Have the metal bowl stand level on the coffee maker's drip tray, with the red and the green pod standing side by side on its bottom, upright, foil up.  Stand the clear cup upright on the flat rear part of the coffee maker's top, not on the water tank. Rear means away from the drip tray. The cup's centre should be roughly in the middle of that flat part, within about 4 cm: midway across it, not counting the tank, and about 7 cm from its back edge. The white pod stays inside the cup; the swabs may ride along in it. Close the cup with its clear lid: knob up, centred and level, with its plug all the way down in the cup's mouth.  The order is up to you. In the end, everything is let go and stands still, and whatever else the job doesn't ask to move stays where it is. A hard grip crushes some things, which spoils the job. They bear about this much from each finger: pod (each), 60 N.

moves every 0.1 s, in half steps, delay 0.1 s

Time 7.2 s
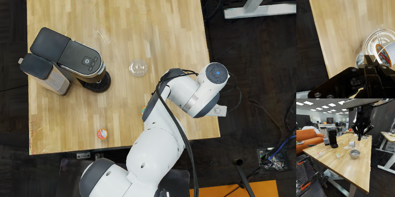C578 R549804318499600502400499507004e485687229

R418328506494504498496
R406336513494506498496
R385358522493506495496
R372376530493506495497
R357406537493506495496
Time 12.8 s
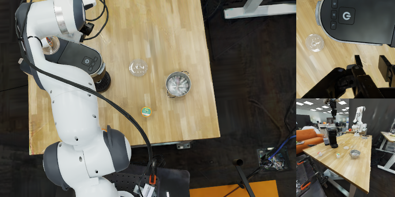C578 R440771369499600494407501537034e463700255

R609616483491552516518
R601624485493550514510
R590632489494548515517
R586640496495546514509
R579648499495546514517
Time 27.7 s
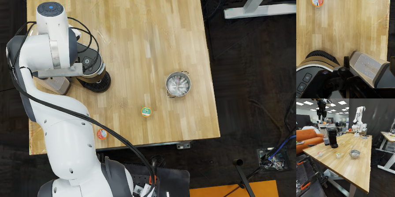C578 R421776327485595474403480483065e464687232

R575612392523416499500
R576620394524416500507
R573626398524416500500
R569626404524416500506
R564622411524414500500
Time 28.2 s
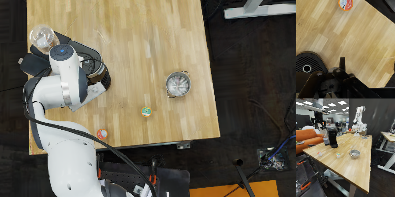C578 R432801308493598479426481436074e466684219

R557614418524414500508
R552608424524414500500
R551604430524412500507
R548602434523412502500
R543606445523414502506
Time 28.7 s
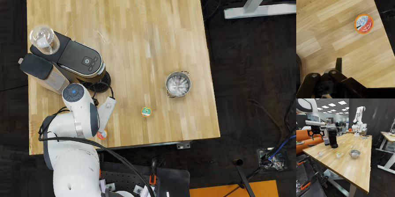C578 R441826293499599489469489405084e466683215

R536612455520416502500
R524614473514438500500
R512618486508460498500
R506590499504478501500
R502566504502488501500
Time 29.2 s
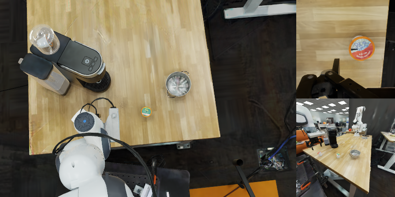C578 R447846283500600499508499400089e465685225

R498536510502494501500
R496514519503494499500
R496500524503494499500
R492496526
R491494523
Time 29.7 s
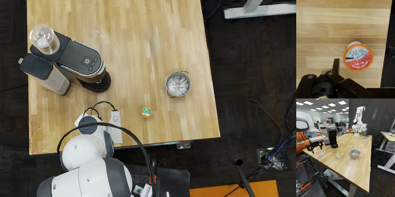C578 R448853281500600498510498401089e464688234

R491496523
R495496518
R496498512
R499500504
hold
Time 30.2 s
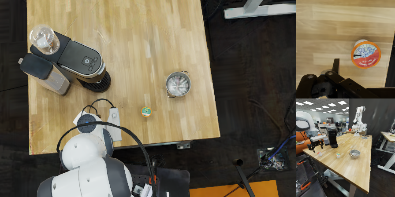C578 R447853284500600500513500401089e464688235

hold
hold
hold
hold
hold
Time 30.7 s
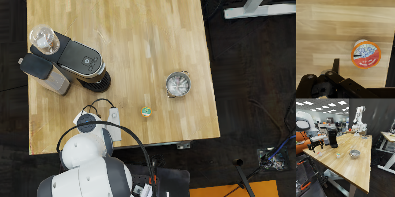C578 R447853284500600500512500401089e463689235

hold
R498510499
R496520499
R493538500502500501492
R489554502502500501492
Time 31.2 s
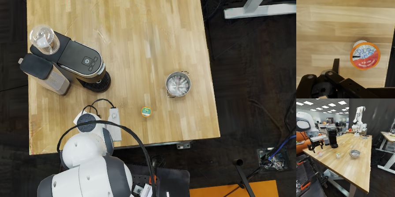C578 R448854283500600499512499401087e463689236

R487556501502500501488
R489552502502500501494
R491536503
R493522507
R493510507
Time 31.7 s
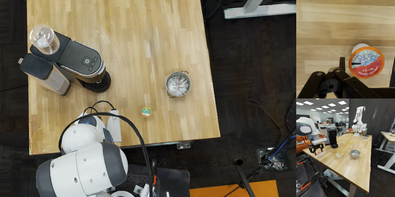C578 R447861282501600498512497401074e460694245

R493504507
R494500505
R494500505
R494502501504500501460
R497502498503500499460
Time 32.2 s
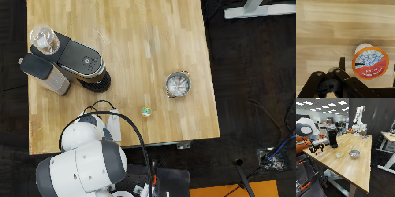C578 R447862284500600499512499401072e460695246

R498502496502500501460
R501500496500500500460
R502500497500500500460
R502500497500500500460
R502500497500500500460
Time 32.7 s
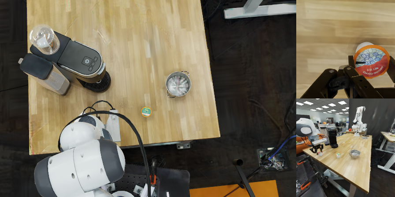C578 R446862284500600500512500401051e459695246

R502500497
R502500497
R502500497
R502500497
R502500497
R502500497
R502500497
R502482497
R504464498
R515436506
R528408519
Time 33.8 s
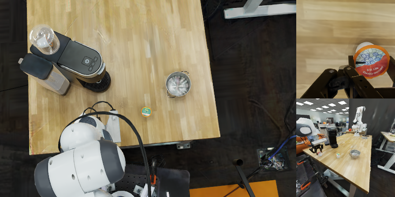C578 R446862283500600500512500401051e460694244

R561384545
R590372563
R624386581
R640406592
R650440604
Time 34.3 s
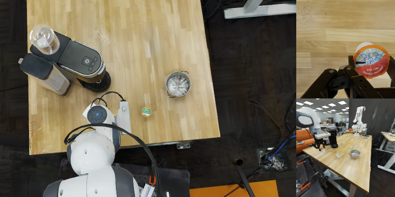C578 R461846292501600500511500401051e468687230

R655468610
R654490614
R653502620495498504490
R652512625495498504490
R651516629495496504490
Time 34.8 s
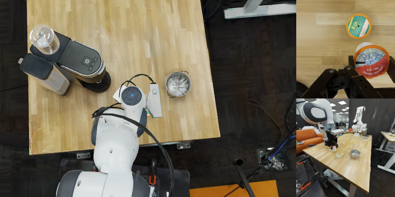C578 R491839309502600502510501401051e476688232

R652516632497496505490
R652516632497496505490
R652516635497496505490
R653518638498496506490
R637518629498496506490
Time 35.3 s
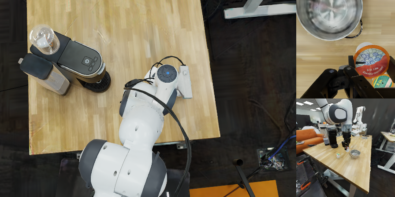C578 R522840327503600500510500401051e486696247

R621520620500496507490
R580512595500496507490
R546504574500496507490
R514498554500496507490
R496492541502496508490
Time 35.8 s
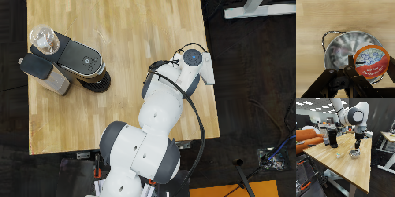C578 R543843341504600499510499401051e495707258

R488490531502496508490
R486490527502496508490
R486490524502498508490
R486492524502498508490
R488492521501498506490
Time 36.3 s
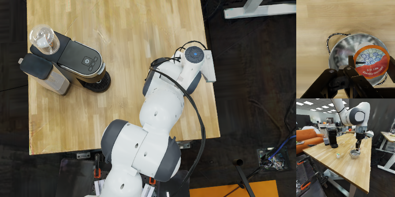C578 R543843343502600499511499401051e495708259

R493496514
R497500508
hold
hold
hold
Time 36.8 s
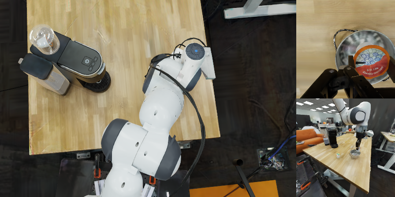C578 R542842346500600500512500401051e495709260

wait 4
R500510500
R500522500
R500546500
R502568501
R504576505
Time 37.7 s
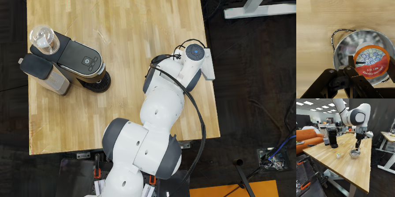C578 R541845345500600499512499401051e496711261

R507578507
R508564506
R509550504
R510528507
R509514508
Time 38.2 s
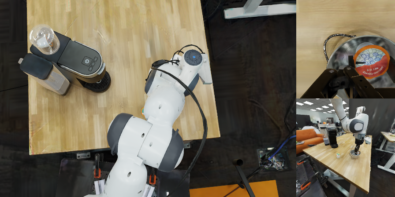C578 R541857343500600498511498401051e498716265

R508504510
R505500511
R504502508
R503502507
R502504504
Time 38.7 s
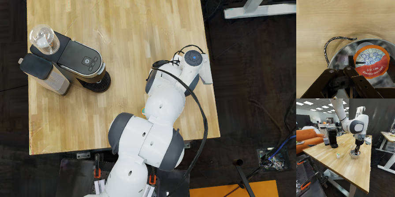C578 R542858344500600499511499401051e499717265

R502504501
R500512500
R499518497
R499522497
R499524497
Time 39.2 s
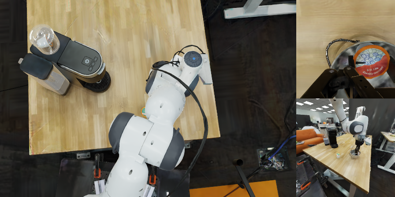C578 R543860344501600500511500401051e499718266

R498516499
R499508502
hold
R500504500
R500504500
R500504500
R500504500
R500504500
R500504500
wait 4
R500504500499500502514
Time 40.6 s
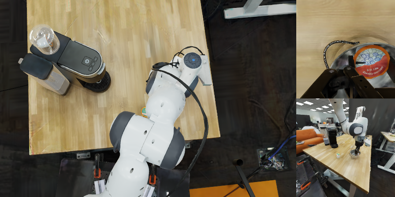C578 R542862344501600500511500401051e500719267

R500502500499500502512
R500502500499500502512
R500500500500500500505
R492484494
R485470487
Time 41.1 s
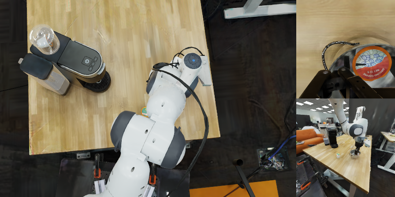C578 R542863344500600499511499401063e500720267

R485444487
R486420485
R477408474
R466404462
R435414433496500502505
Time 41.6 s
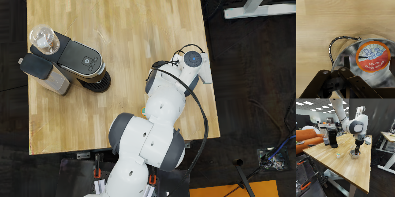C578 R542856346500600502512502401063e498716264

R409424410494500501505
R373446381494500501514
R352462363496502499510
R340480352498504496517
R336490347498504496509
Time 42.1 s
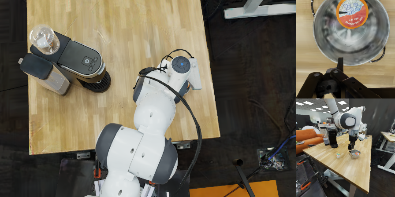C578 R525849334498600500513500401079e492704256

R355506358501504496509
R376516373
R421514404501504496500
R455508428
R483496454
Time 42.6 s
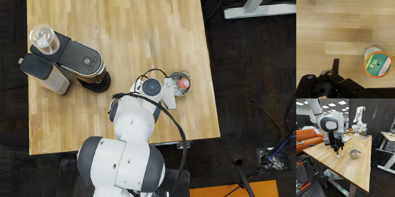C578 R501854315498600499513500401089e483697250

R496486471
R498482479
R498482482
R498482482
R499482480
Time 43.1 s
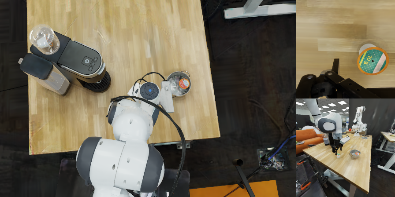C578 R500855313498600499513500401089e483697249

R498484482
R500486486
R500492493
hold
hold
